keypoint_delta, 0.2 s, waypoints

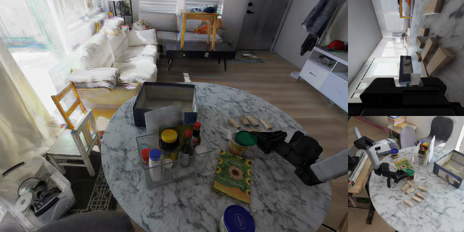R 369 511 526, -46 5 88, 4 100 -3, 18. Camera 587, 3 62 78, 100 -5 0

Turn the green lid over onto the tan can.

R498475498494519497514501505
